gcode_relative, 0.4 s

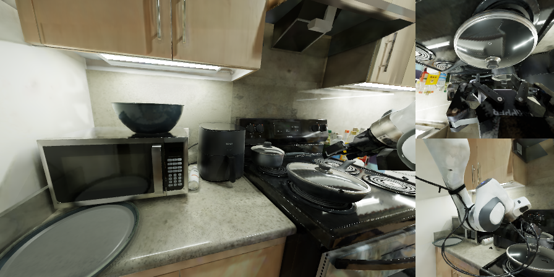R 488 -234 169, 67 -32 -67, 44 90 1, 88. Camera 262 427 337, 88 -42 -21, -42 -91 3

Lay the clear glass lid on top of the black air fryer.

G91 G1 X16.5 Y-8.1 Z-22.8 A0.7 B-0.8 C-0.7 S87.7
